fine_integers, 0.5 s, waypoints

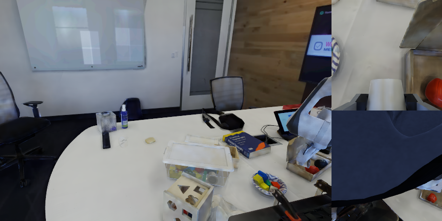R 397 -282 123, 16 4 -99, 32 -95 2, 38. Camera -147 603 660, 89 -28 -35, -29 -96 2
39743,-28202,12258,-30785,-5150,-2549,3799

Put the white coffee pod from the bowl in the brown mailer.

49212,-44684,9700,-30433,-4088,-4537,3388
